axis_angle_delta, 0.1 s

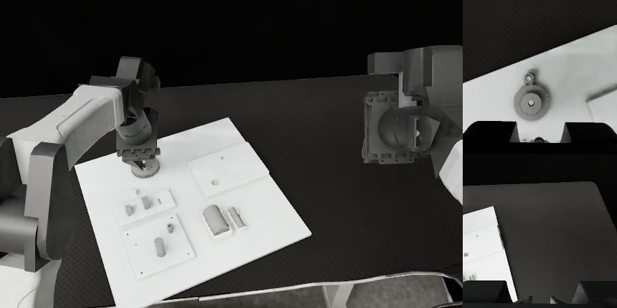R 338 -254 228, 76 0 -65, -1 -100 -1, 23. L 481 141 69, 46 -1 -89, -2 -100 1, 11. Camera -114 1 711, 69 -4 -72, -6 -100 0

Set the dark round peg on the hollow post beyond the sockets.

right position: 0.0 0.0 0.0; rotation: -0.05 -0.83 0.56 0.1; gripper: 2.3
left position: -1.7 1.6 0.5; rotation: 0.05 -0.10 -0.99 9.0; gripper: 0.0
